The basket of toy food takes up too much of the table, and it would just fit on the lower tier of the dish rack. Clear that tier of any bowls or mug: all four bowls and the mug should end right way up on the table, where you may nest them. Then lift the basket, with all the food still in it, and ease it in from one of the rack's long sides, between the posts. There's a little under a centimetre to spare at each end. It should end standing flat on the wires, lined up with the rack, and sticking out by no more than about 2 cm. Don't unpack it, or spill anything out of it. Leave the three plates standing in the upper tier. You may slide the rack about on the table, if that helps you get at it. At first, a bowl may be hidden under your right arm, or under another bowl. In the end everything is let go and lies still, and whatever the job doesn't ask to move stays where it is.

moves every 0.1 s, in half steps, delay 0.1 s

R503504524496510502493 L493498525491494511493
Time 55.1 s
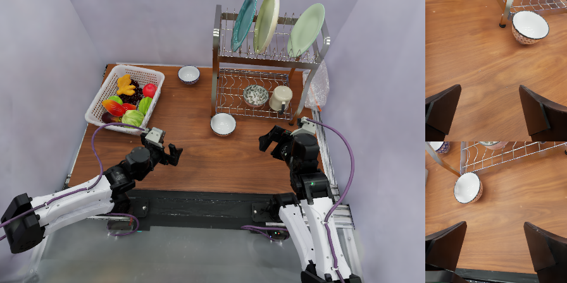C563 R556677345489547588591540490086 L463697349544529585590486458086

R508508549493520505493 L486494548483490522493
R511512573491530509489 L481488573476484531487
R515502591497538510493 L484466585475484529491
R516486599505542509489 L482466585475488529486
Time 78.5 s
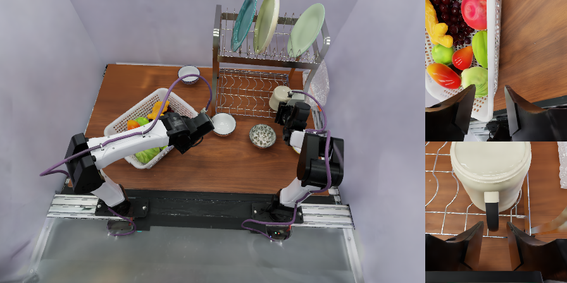C563 R582709399503543590600502496024 L468690350489583555567547442043

R499466524510502499487
R499468522510502499487
R499466524510502499487
R498454516510502499490
R499440510510502499490
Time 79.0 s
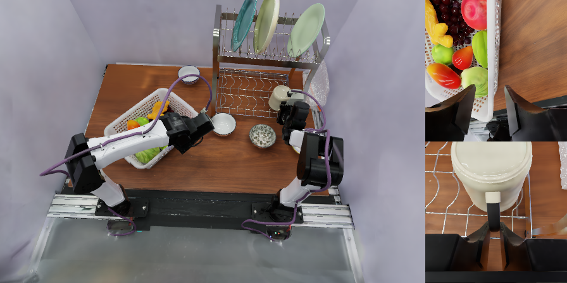C563 R582709400503543590600501496014 L468690350489583555567547442043

R500432504512500499490
R500424500512500499490
R500426502516500498490
R501428508518500498490
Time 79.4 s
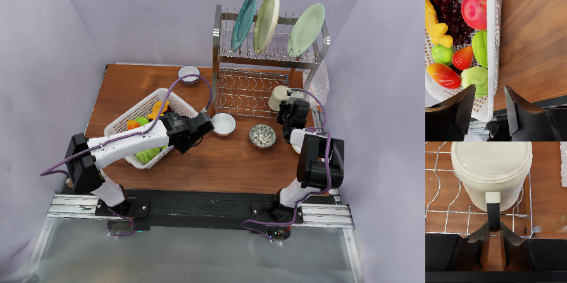C563 R581708399503547588600501496014 L468690350489583555567547442043

R502432516520500498490
R502434516520500498490
R502434518522500497490
R502432520522500497490
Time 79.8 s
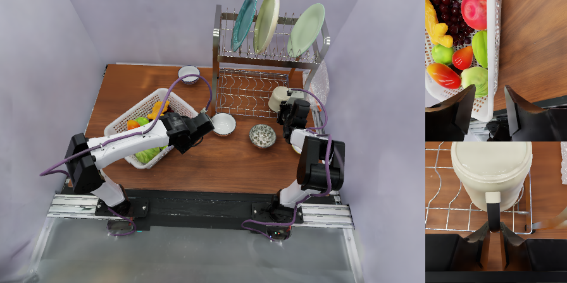C563 R581708398503548588600501496014 L468690350489583555567547442043

R502436518522500497490
R502448518518500498490
R502468514512500499490
R501488508506500501490
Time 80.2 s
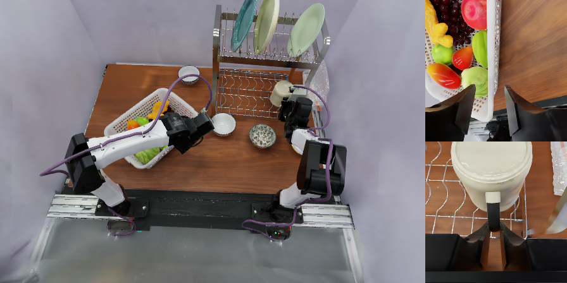C563 R582700399504541591600500496014 L468690350489583555567547442043

hold
R500506500
R500508500
R500508498
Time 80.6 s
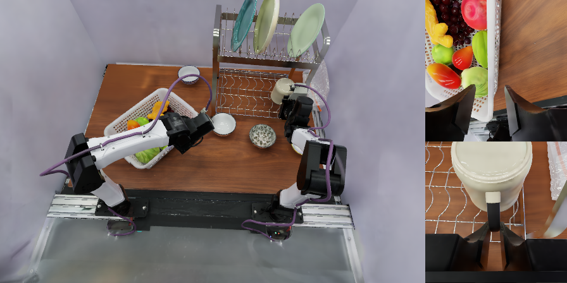C563 R582698400504539592600500496014 L468690350489583555567547442043

R500508498
R500510498
R500510498
R500510498
R502510498
R502510498
R502510498
R498508498
R498508498
R498508498
R502508498
R500506498
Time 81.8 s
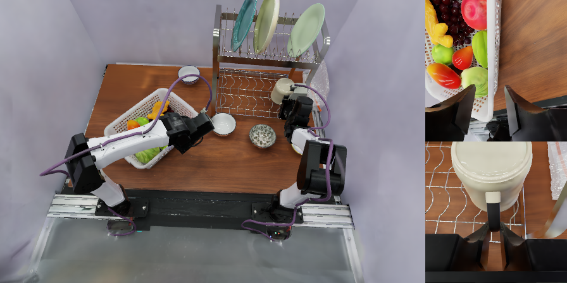C563 R582699400504539592600501496014 L468690350489583555567547442043

R500504498
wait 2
R489498473497502506490 L508502503497498488500
R475494447494504515490 L515504506493496477500
R460494436489506528490 L524504511492496465500
R447488434484508536490 L530502516492494455500
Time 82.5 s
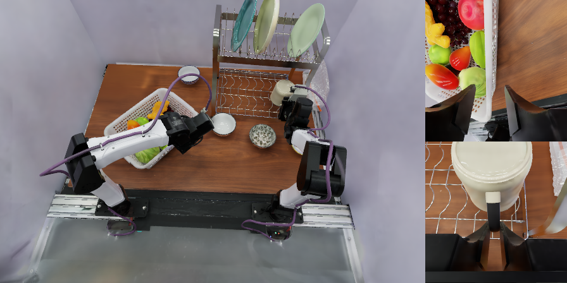C563 R581700398504540591600504494014 L469691350492585553569543442043

R438486451481510543490 L534504516492494451500
R436498456476512547490 L538512511490494453500
R438504459470514550490 L540518511488496453500
R443494467470516550490 L544518511490494453500
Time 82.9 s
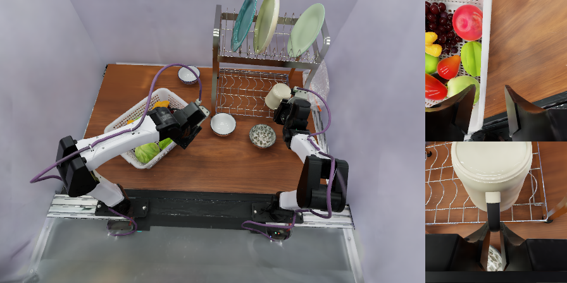C563 R572698391499546589597522490014 L473689353508586550578526443043

R444474473474518548490 L544516513490494451500
R445462477478518547490 L546510514492492449500
R442458473478518547490 L548506516491494447500
R443462467475518545490 L548506516491494447500
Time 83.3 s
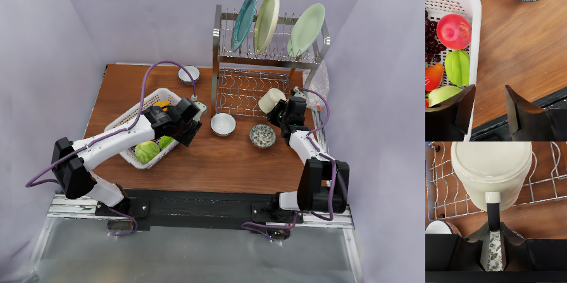C563 R565698388494556582589541479014 L477691355523585547583508445043

R443464461473518546490 L548504514489494447500
R440466457471518546490 L548502514489494445500
R440464453469518546490 L546500514489494445500
R440462453469518546490 L546500512489496445500
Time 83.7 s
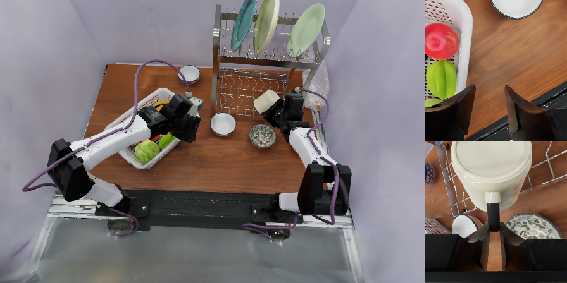C563 R557695385488563577576556466014 L481692357538581544585488449043

R439460449469516546490 L544496513491496445500
R439460445467516544490 L546494512491496445500
R440458443467514544490 L544490513491496445500
R440458441465514545490 L544486515491498443500
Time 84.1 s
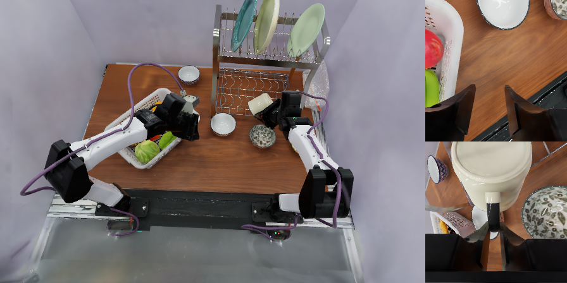C563 R549691381480569570560565453014 L485693359553575541582468453043

R440456439465514545490 L544484517491498443500
R439456435463512545490 L543482519493498442500
R437454433463512545490 L545478519493498442500
R439452431463512545490 L543478521493498442500
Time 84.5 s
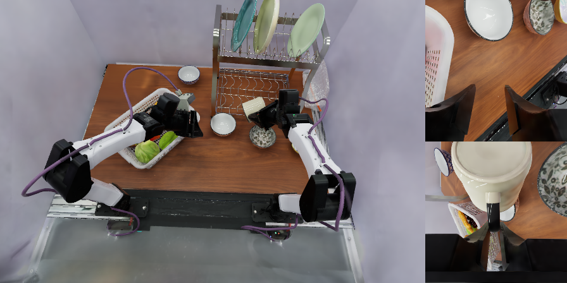C563 R542686376471572563542569440014 L489693361566564540575448459043

R439450431461512545490 L541480521491498445500
R439448431461512543490 L539484521491500445500
R441446431459512543490 L537490520489500447500
R441446431459512543490 L534490518489500447500
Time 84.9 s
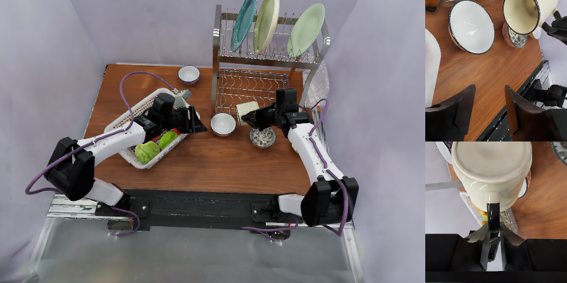C563 R534681371460573555524566429014 L493690364577549540562431464043

R458460441466508532490 L526488513493502459500
R461462442467508530490 L522486511493504461500
R465464444469508526490 L517484508495504462500
R465464444469506526490 L515492506494504465500
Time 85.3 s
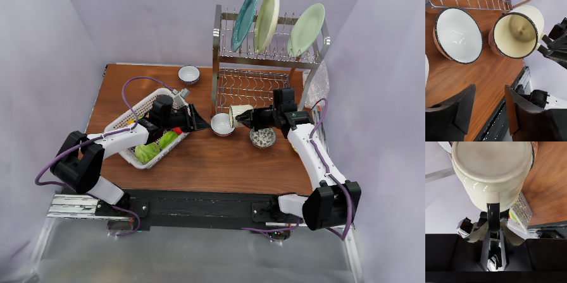C563 R528676366452572549509560421014 L497689367584536540550419468043

R471468449474502521490 L510500501495504472500
R476470453476502519490 L508498497495504476500
R478474454478500515490 L506496497497504478500
R478474452478500515490 L504500498498504480500
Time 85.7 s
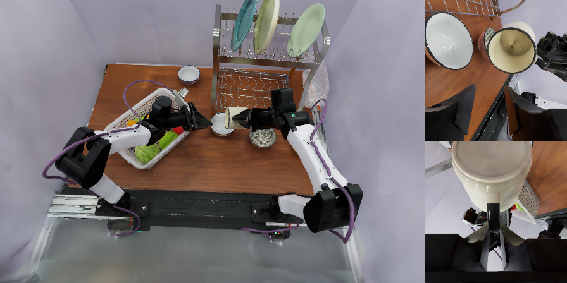C563 R524673364447571546500554416014 L499688368588528539540413471043

R478472452480498515490 L502506498496504482500
R480472454482498514490 L500510496496502482500
R480474454481498512490 L499508494496502482500
R480474454481498512490 L499508494496504484500
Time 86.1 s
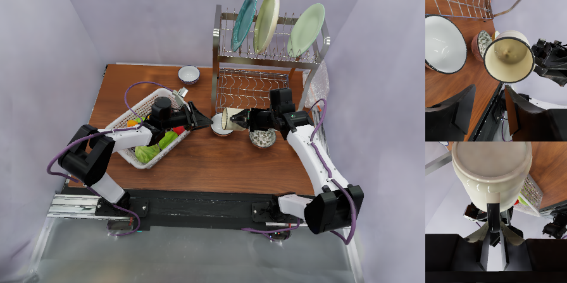C563 R522671362444571544495550413014 L500687369589522539534410472043

R485478458483496510490 L497508494497504488500
R489482461485496508490 L495508495499504490500
R494486465488496503490 L495508493499504494500
R494488465488496503490 L493512493
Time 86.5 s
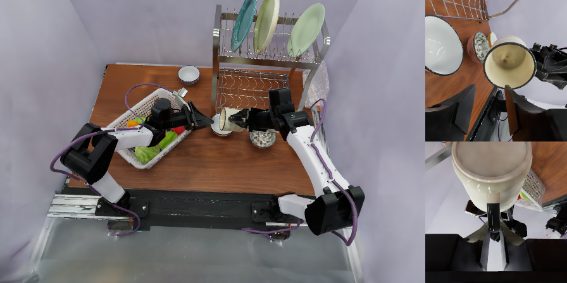C563 R521670361442570542492547412014 L501686369590518539530408473043

R494488465490494503490 L495514493
R494488465490494501490 L498508496
R496490466490494501490
R497496472490496501490 L500496500
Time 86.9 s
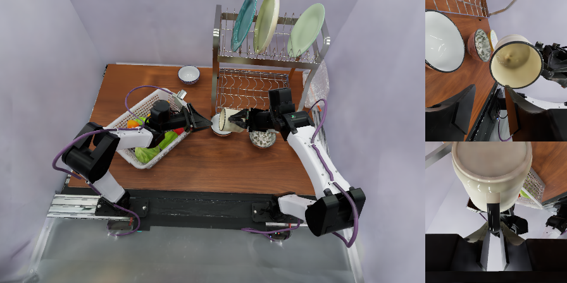C563 R520668360441570541492546412014 L500688368591518537529408474043

R500506480490496499490
R502514488492498499490
R501512496494500499490
R500508500
